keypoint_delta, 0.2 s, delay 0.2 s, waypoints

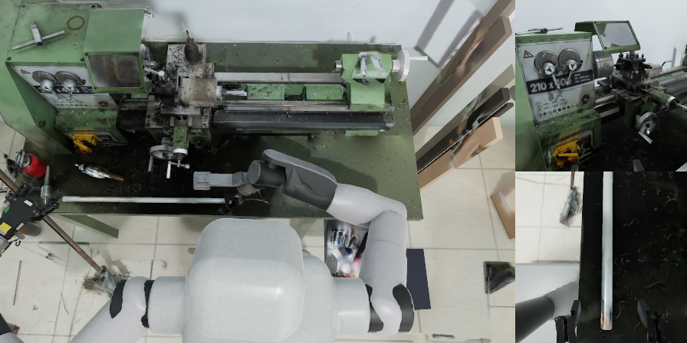R -114 1078 284, -48 87 0, 1 0 100, 70. L -539 885 250, 47 25 85, 88 0 -48, 70. Camera 1133, -1 95 32, 100 1 0

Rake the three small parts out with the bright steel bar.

R500500500499500505501500495
